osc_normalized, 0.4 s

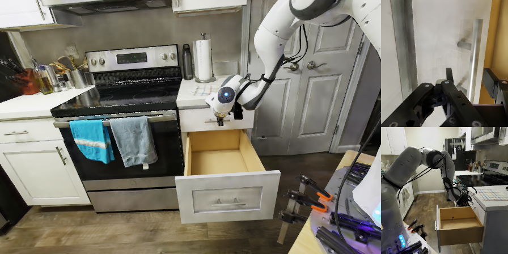R 710 -156 -111, 56 -54 -64, -46 43 -77, 44. Camera 68 607 326, 69 -58 -44, -67 -74 -7

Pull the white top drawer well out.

[-0.002, 0.000, -0.009, 0.003, 0.003, 0.000, -0.01]
